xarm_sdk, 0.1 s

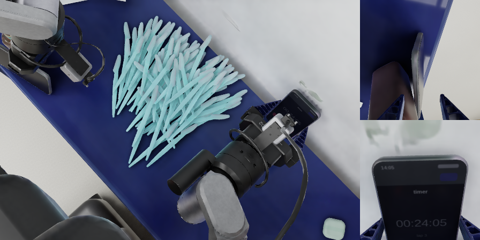R 491 -33 89, 93 0 -36, 0 -100 0, 78. L 171 403 143, -26 11 -96, -94 -24 22, 40. Camera 199 -1 1021, 12 13 -98, 73 -68 0
right.set_servo_cartesian([490.7, -33.0, 89.3, 179.8, -68.9, 0.4])
right.set_gripper_position(638)
left.set_servo_cartesian([171.2, 402.9, 143.1, 166.8, 9.8, -77.8])
left.set_gripper_position(325)

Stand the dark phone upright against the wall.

right.set_servo_cartesian([490.1, -33.8, 84.4, 179.5, -68.7, 0.6])
right.set_gripper_position(497)
left.set_servo_cartesian([171.4, 402.8, 143.3, 166.8, 9.8, -77.9])
left.set_gripper_position(331)
